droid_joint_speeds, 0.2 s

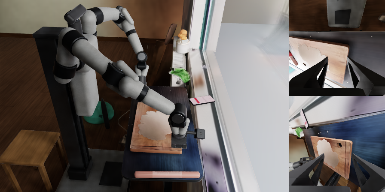R joints -70 26 -87 -34 106 56 -35, 501 -213 121, 12 57 -81, -2 -82 -58, 79. L joints -74 60 -108 -104 -56 -26 -12, 268 162 73, 1 -37 -93, -4 93 -37, 53. Camera 418 -1044 914, -9 82 -56, 99 10 0

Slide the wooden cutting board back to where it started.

[0.00, 0.00, 0.00, 0.00, 0.00, 0.00, 0.00, 0.11, 0.00, -0.01, 0.01, 0.01, 0.03, -0.01, -0.02, 0.36]
